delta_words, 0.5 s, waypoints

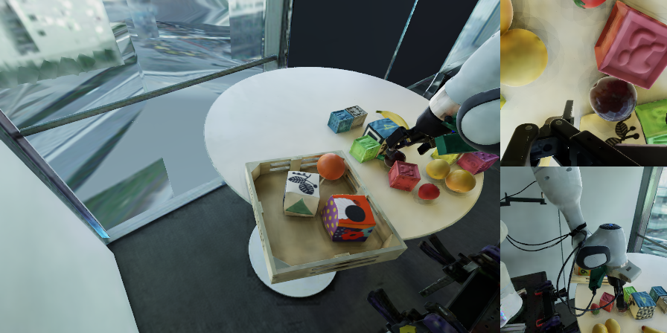R 425 454 485, -2 97 23, -100 0 -10, 87. Camera 518, 0 72 69, 100 0 0

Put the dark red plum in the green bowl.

R left 2 down 42 away 14 cw 1
